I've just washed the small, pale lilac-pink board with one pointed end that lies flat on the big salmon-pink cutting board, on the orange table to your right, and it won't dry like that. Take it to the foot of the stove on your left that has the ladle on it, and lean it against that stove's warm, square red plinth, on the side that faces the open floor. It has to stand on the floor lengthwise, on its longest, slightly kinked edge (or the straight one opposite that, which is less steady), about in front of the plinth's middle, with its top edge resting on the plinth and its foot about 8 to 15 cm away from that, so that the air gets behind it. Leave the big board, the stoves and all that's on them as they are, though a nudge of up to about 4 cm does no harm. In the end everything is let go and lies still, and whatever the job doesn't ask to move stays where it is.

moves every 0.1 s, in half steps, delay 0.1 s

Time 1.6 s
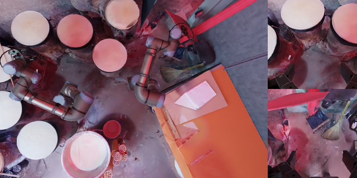C582 R624796384534591525548506413087 L320802335484586548596503528087

R624486402498560506500
R615486392498558506500
R610486388499558504500
R601486378499558504500
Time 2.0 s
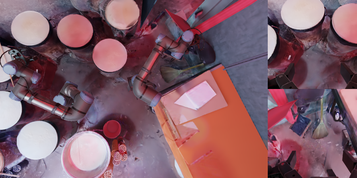C582 R646794365538592510512506401087 L320802335484586548596503528087

R596486374499558504500
R586486366499556504500
R581486364499556504500
R570486358499556504500
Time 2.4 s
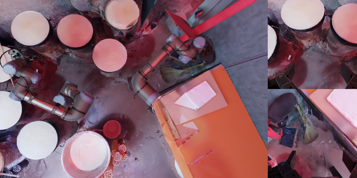C582 R663791342537593495476505403087 L320802335484586548596503528087

R563486355499556504500
R552486351499554504500
R546488348499552504500
R540488348499552504500
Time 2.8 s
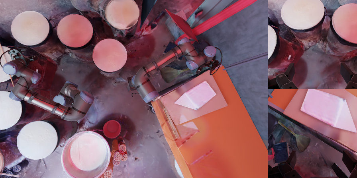C582 R674788315531593483444503418087 L320802335484586548596503528087

R537488349499550504500
R532488369499544504500
R530492385499538504500
R521494418499528502500
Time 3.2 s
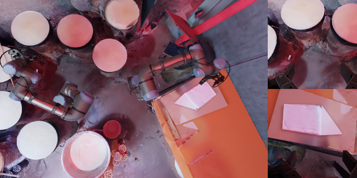C582 R681786289522594474421501438087 L320802335484586548596503528087

R516496437499522502500
R507498471500510500500
R504500489
hold
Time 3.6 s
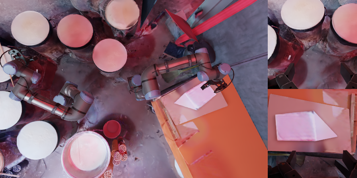C582 R683785278518594471414500448087 L320802335484586548596503528087

hold
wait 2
R510518491
R521538485
R534566473501498503500
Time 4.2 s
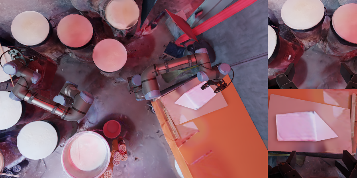C582 R684787278518594471415501448087 L320802335484586548596503528087

R542580469
R555602459503496503500
R563616454
R570630448503496503500
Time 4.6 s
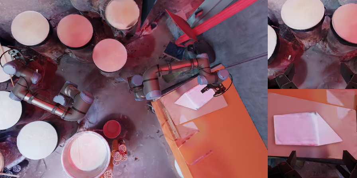C582 R693802272518594472415500447087 L320802335484586548596503528087

R570632446503496503500
R572632447505494504500
R572632447503496503500
R570632446503496503500
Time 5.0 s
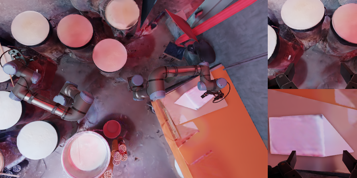C582 R706825262517595475417500444087 L320802335484586548596503528087

R570634446503496503500
R568632447503496503500
R567628449503496503500
R558608456
